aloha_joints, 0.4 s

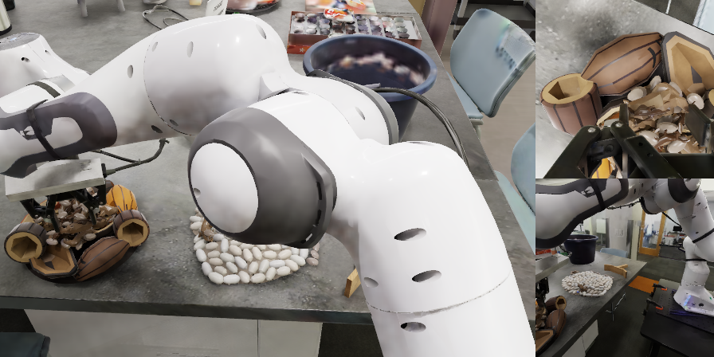R joints 32 40 22 -80 -15 116 36, 480 538 93, -3 0 -100, -31 95 0, 59. Camera -124 199 717, 76 -1 -65, 0 -100 1
[0.561, 0.699, 0.376, -1.388, -0.257, 2.024, 0.633, 0.67]

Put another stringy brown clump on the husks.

[0.581, 0.708, 0.356, -1.379, -0.266, 2.044, 0.639, 0.81]
